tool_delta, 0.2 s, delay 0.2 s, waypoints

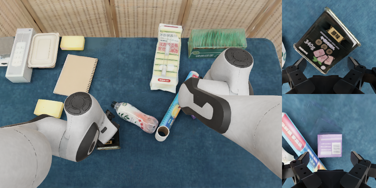R 242 762 266, 0 100 -1, 46 -1 -89, 85. L -154 820 165, 1 100 -1, -66 0 -75, 85. Camera 865, 0 93 37, 100 -1 0

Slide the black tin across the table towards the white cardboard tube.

R502499501501500500501 L559494501500498499500
